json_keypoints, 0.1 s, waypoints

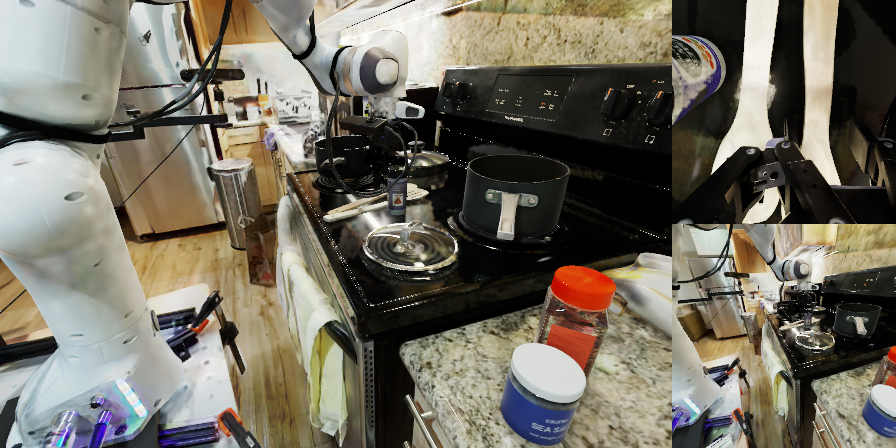R 607 194 17, -7 -1 -100, -17 99 0, 42. Camera 149 -483 307, 38 82 -44, 89 -45 -6
{"arm": {"points": [615.2, 195.7, 137.0, 612.1, 163.4, 17.4, 601.5, 224.5, 17.2]}}

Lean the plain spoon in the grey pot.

{"arm": {"points": [614.0, 195.4, 128.8, 611.0, 163.3, 9.1, 600.6, 224.0, 8.9]}}
